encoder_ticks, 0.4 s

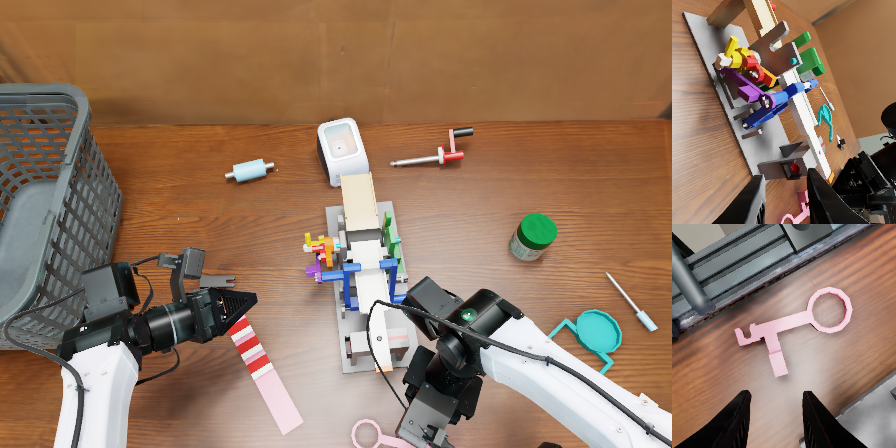R joints 37 79 51 -70 -21 -115, 113 -91 107, -30 22 -93, 52 85 3, 31. L joints 20 70 42 -44 66 9, 259 177 196, 43 -82 -39, -28 -53 80, 24. Camera 20 36 866, 48 0 -88, -2 -100 -1
2465,2948,2625,1252,1804,739,31,2279,2841,2526,1546,2798,2154,24

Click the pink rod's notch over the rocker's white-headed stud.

2573,2931,2602,1281,1892,733,32,2289,2853,2541,1544,2787,2144,24
